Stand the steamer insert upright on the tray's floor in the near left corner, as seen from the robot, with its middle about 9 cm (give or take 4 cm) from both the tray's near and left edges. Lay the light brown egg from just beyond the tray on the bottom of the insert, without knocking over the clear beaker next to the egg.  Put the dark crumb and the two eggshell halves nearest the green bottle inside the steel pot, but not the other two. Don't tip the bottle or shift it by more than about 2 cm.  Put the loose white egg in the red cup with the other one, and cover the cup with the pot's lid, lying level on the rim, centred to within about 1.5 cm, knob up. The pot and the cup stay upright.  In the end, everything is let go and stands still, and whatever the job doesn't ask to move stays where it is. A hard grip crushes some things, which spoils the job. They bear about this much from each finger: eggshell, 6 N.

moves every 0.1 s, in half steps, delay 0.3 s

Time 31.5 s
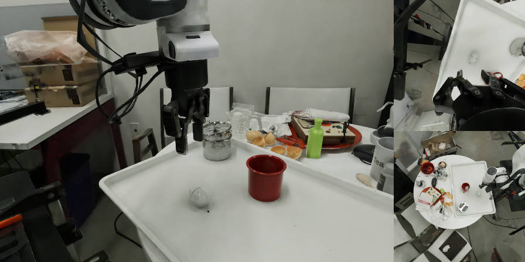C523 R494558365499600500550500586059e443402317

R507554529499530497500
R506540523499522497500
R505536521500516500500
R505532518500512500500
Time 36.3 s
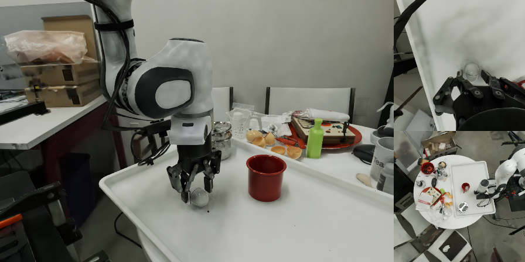C523 R495595375501600500578500562059e459431342

hold
hold
hold
hold
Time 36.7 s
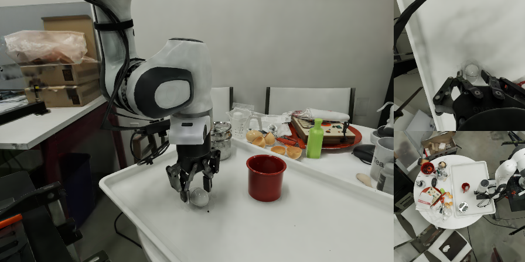C523 R495595375500600500578500562059e459431342

hold
hold
hold
R500500500500498500460
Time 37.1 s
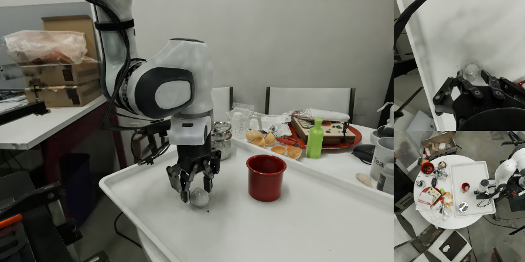C523 R495595375500600500579500562059e459431341

R500500500498498499460
R500500500498500499460
R500500500498500499460
R500500500498500499462
R500500500498500499462
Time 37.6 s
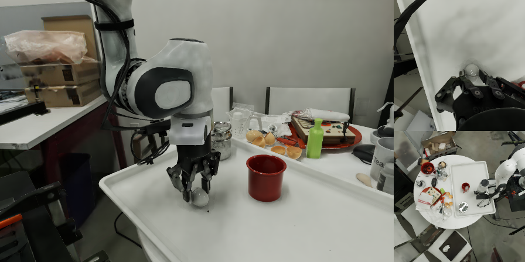C523 R495595375500600501579500562047e459431341

R500500500498500499462
hold
hold
hold
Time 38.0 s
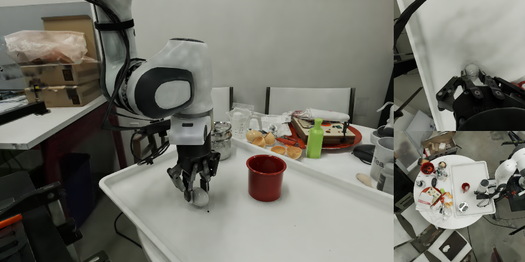C523 R495595375500600500578500562039e459431342

R502500497
R504476498500494500490
R504452498500486500490
R506438499500470500490
